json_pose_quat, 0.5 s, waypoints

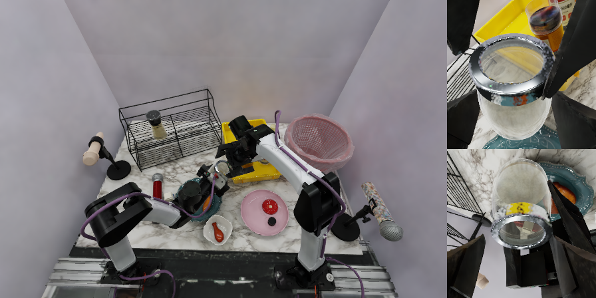R 345 -12 185, 19 35 -92, -87 -36 -32, 82. L 349 7 128, 83 -55 -4, -52 -76 -39, 82. Camera -104 -24 846, 63 1 -78, 2 -100 0
{"right": {"position": [0.345, -0.012, 0.185], "rotation": [0.201, -0.826, 0.527, 0.012], "gripper": 0.082}, "left": {"position": [0.349, 0.007, 0.128], "rotation": [0.064, 0.636, -0.340, 0.690], "gripper": 0.082}}

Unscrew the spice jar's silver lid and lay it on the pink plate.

{"right": {"position": [0.344, -0.014, 0.177], "rotation": [0.190, -0.826, 0.530, 0.011]}, "left": {"position": [0.349, 0.007, 0.129], "rotation": [0.064, 0.635, -0.339, 0.691], "gripper": 0.042}}
